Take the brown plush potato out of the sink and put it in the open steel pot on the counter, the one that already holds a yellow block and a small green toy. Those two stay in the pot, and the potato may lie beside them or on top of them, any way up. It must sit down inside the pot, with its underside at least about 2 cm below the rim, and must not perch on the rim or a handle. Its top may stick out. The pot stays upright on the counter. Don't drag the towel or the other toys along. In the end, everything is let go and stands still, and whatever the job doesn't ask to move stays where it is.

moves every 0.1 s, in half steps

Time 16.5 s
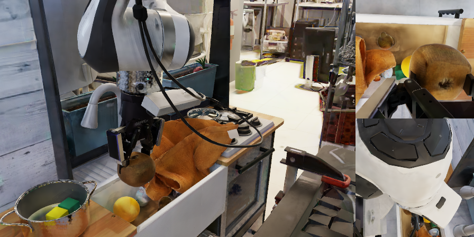C523 R477590398492599493442489419061e537449334

R456364451508504485490
R432388441510504484490
R426432441510504484490
R426468447510504484490
R425492460511504486490
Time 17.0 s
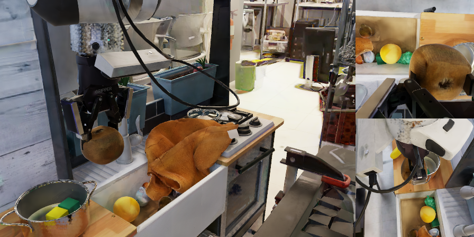C523 R463572385495600495442494419061e536438322

R445502483509504489490
R441514493509504489490
R441522497507504489490
R439524497508504491490
R439524497508504491490
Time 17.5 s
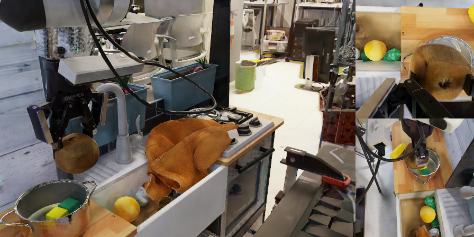C523 R453573378497600496441495419060e533442319

R450522500508502491490
R457524504508502491490
R465524508508502491490
R469524509508504491490
R474524510508504493490
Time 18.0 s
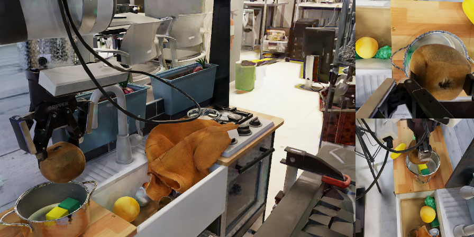C523 R448576376497600496441495419060e530447318

R473522508508502493490
R473522508507502494490
R473520508507502494490
R475520507507504494490
R478516509507504494490
